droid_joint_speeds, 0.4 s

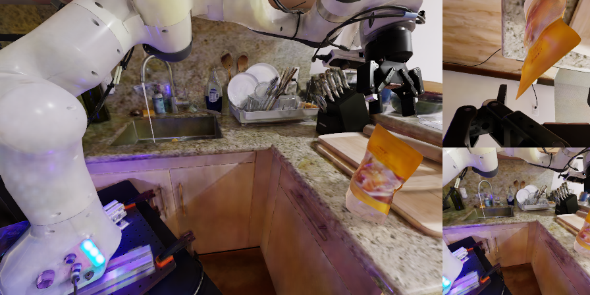R joints 18 55 -73 -73 20 96 73, 550 -408 394, -36 -39 -85, 84 -53 -12, 89. Camera 39 -424 513, 61 64 -46, 72 -69 -1

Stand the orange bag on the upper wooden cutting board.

[0.01, 0.00, -0.02, -0.01, 0.02, 0.00, -0.01, 0.00]
